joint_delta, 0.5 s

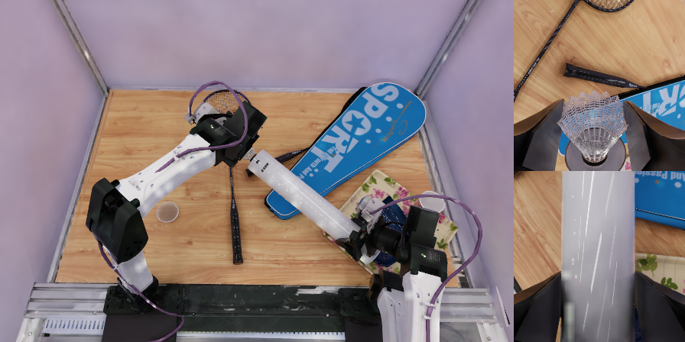R joints -15 27 25 -53 -57 -50, 154 -218 132, 54 72 -45, 80 -60 -1, 64. L joints -42 100 92 -52 -33 -85, 368 64 207, 67 13 -73, 62 -64 45, 55. Camera -162 14 982, 50 0 -86, 1 -100 1

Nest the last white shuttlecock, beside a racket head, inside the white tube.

R500500500500500500479 L555506523478717537489
